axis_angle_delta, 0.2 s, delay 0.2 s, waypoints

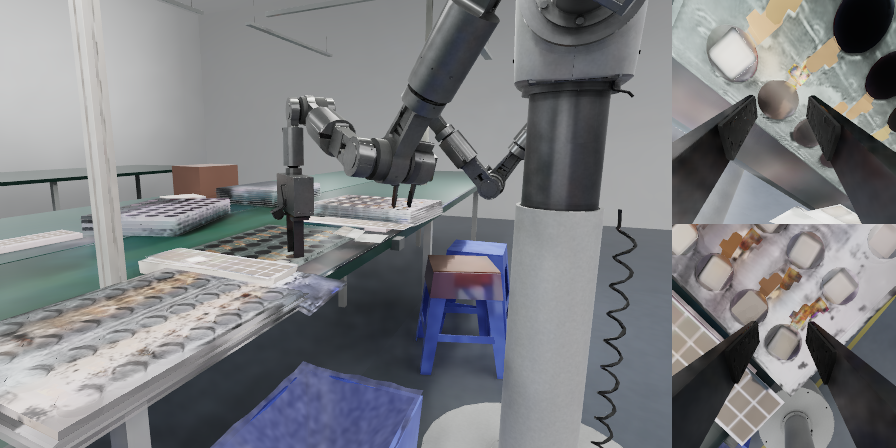R 452 -407 69, 24 -30 -92, -77 -63 0, 46. L 542 128 25, 0 1 -100, 72 -70 0, 47. Camera 30 966 266, 43 -88 -18, -90 -43 -1

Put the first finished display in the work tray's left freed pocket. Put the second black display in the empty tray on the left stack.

right position: -0.1 0.0 -0.8; rotation: 0.60 -0.16 0.79 0.5; gripper: 4.1
left position: 0.0 0.3 -0.8; rotation: 0.97 -0.05 0.23 0.2; gripper: 4.2
